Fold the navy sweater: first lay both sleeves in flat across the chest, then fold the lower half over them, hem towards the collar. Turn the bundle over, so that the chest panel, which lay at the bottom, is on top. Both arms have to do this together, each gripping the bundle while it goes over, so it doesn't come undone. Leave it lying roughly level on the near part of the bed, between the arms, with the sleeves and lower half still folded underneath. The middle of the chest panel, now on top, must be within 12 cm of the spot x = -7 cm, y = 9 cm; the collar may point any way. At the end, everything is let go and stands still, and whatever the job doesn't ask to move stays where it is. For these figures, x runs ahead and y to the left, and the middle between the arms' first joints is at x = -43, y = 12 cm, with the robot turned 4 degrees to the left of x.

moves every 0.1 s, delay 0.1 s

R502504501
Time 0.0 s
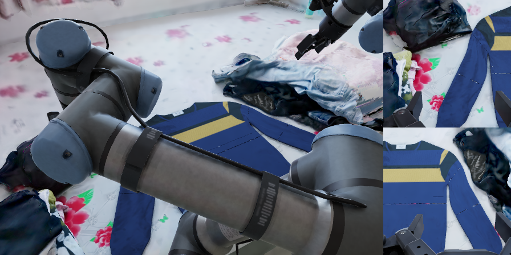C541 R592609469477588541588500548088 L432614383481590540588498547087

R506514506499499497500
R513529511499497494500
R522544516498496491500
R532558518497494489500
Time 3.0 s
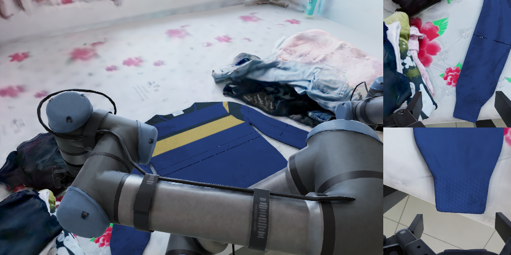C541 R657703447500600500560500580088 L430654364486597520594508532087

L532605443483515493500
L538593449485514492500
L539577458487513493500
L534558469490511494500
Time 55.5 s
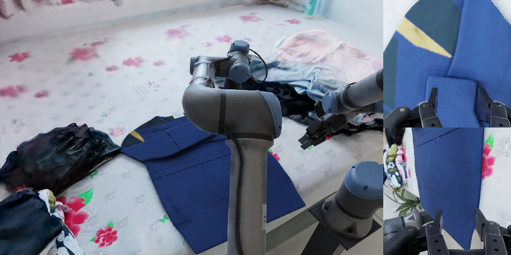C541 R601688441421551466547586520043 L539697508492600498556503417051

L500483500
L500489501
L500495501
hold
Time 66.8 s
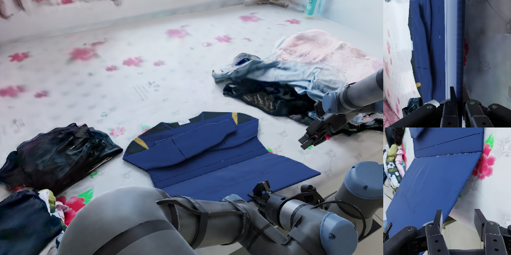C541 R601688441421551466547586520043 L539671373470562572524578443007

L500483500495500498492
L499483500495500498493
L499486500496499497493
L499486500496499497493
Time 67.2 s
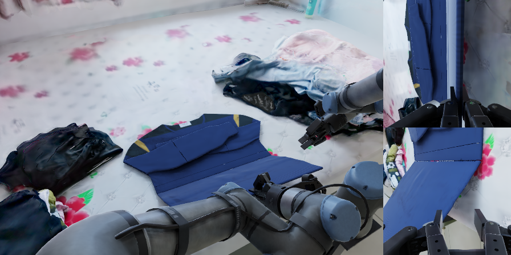C541 R601688441421551466547586520043 L539665373472567568525574438007

L499485500495500497493
L499482500494500497493
L499483500494500498493
L499483500494500497493
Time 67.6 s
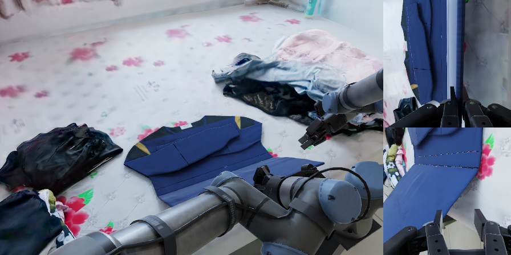C541 R601688441421551466547586520043 L539660373474573563528568433007

L498483501494500497493
L499485501495500497493
L499485501494500498493
L498485501493500497493
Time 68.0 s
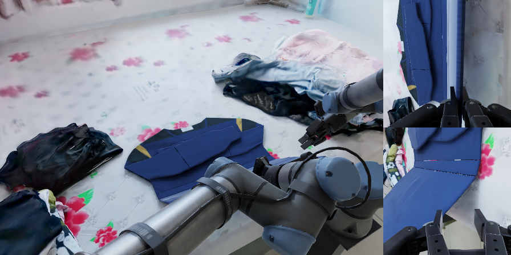C541 R601688441421551466547586520043 L538655373476578557530562428007

L497483502492500496493
L497483502492500496493
L498484501493500496493
L497484502492500496493
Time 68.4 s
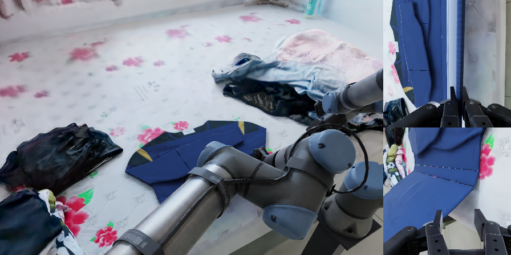C541 R601688441421551466547586520043 L538649373479585549532553422007

L497485504491500496493
L496484505489500495493
L497486504490500496493
L496487506490500495493
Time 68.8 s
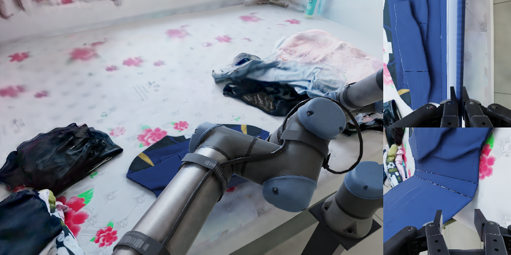C541 R601688441421551466547586520043 L537644374484591538535542416007

L495487508490500496493
L494488510489500495493
L495490508491500496493
L495492509492500496493
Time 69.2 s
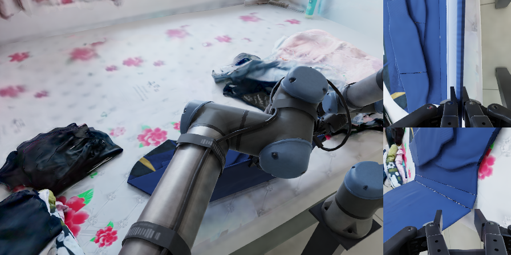C541 R601688441421551466547586520043 L535639377489596526536528411007

L494494511492500496493
L493494514491500496493
L493495514491500496493
L495495512493500497493
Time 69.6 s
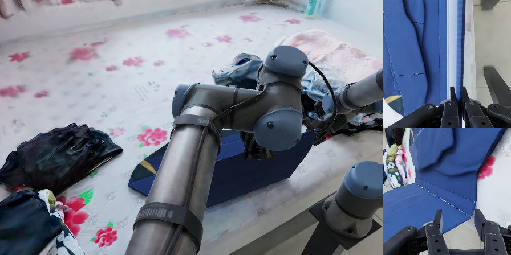C541 R601688441421551466547586520043 L533637382494599514537515408007

L495496512494500497493
L494497513494500498493
L493498515494500497493
L493499515494500498493
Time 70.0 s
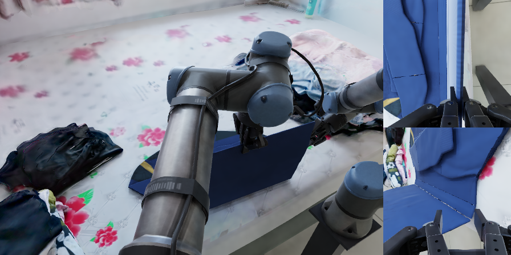C541 R601688441421551466547586520043 L531636386497600507538507408007

L494498514495500497493
L494498514495500498493
L493498514495500497493
L495498511496500498493
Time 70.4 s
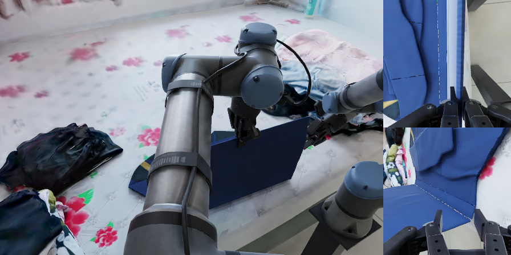C541 R601688441421551466547586520043 L529636391500600500538500407007

L495499511496500498493
L495500512496500498493
L493500515494500498493
L493499515494500498493
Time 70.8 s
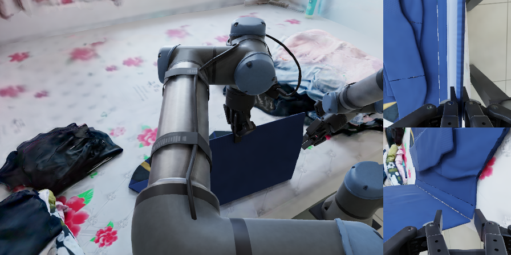C541 R601688441421551466547586520043 L527636396503600493537493408007

L493500515494500498493
L493500514495500497493
L493500515495500497493
L496499510496500498493
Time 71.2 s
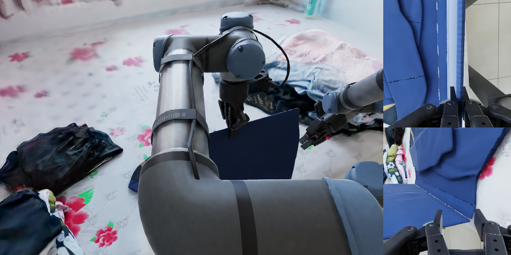C541 R601688441421551466547586520043 L525636401505599487537486408007

L496501511496500499493
L495501511496500499493
L493502515495500498493
L493502514495499497493
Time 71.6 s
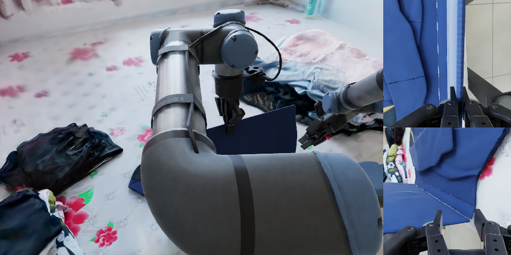C541 R601688441421551466547586520043 L523636405507598481537480409007

L493502515494499497493
L493502515494500497493
L493501515494500498493
L495501510496500498493
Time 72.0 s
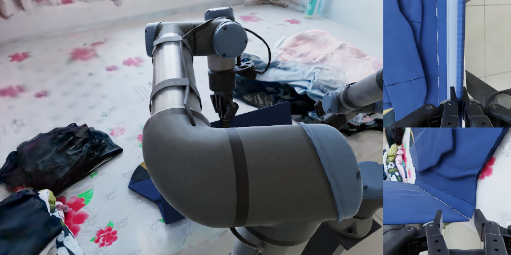C541 R601688441421551466547586520043 L521637410511596474536472411007

L495502510496500499493
L495503511496500498493
L494504515495500498493
L493504515495500497493
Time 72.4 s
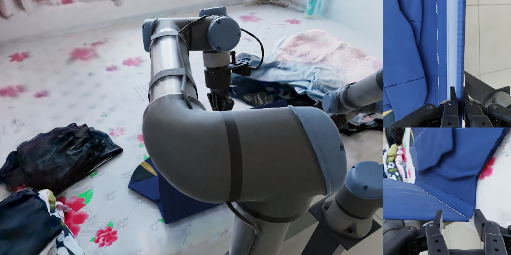C541 R601688441421551466547586520043 L519638415512594468535466413007

L494504515495500498493
L493504514495500498493
L494504514495500498493
L494504512495500498493
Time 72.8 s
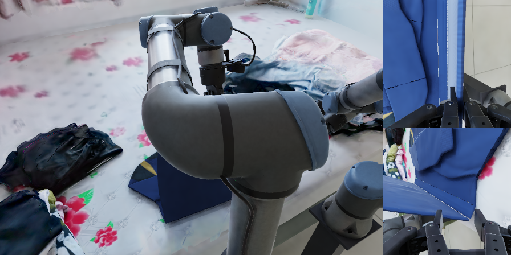C541 R601688441421551466547586520043 L517640420515591462534459415007

L494504512495500498493
L494505512496500498493
L493506514496500498493
L494506514495499498493
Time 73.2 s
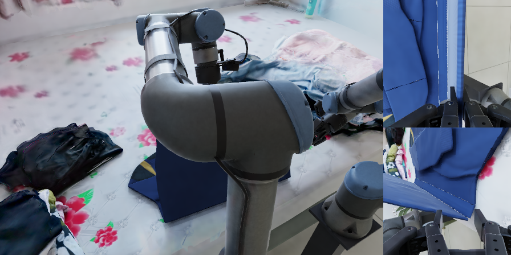C541 R601688441421551466547586520043 L515641424517589457533454418007

L494506514495499498493
L494506513495500497493
L494506514495500497493
L494505513495500498493
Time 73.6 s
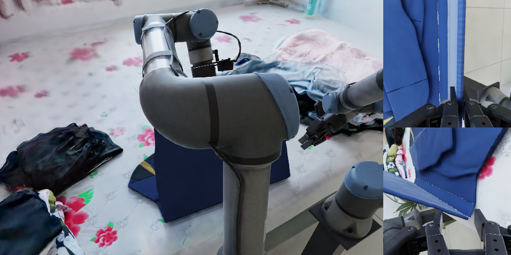C541 R601688441421551466547586520043 L513644429520585451532448421007

L494506513496500499493
L494507512496500499493
L493508513496500498493
L493508513496500498493
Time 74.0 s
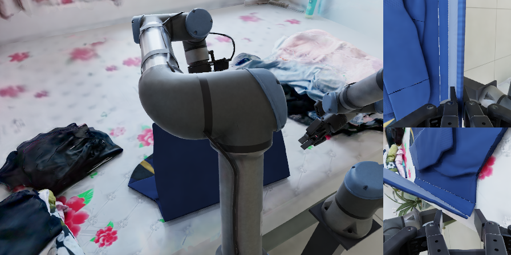C541 R601688441421551466547586520043 L511646434521582447531443424007

L494508513496500498493
L494508513496500498493
L494508513496500498493
L494508512496500498493
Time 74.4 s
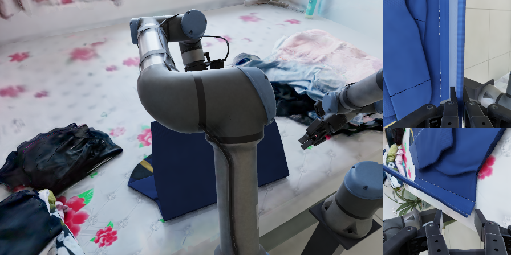C541 R601688441421551466547586520043 L510649439523578442529438427007

L494508511497500499493
L494509511497500499493
L494510511497500499493
L494511512497500499493
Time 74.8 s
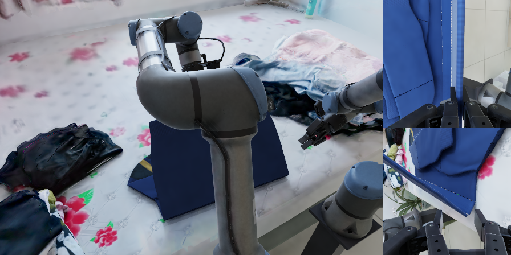C541 R601688441421551466547586520043 L508652443524576439528434430007

L494511512497500499493
L494511512
L494511512498500499493
L495510511498499499493
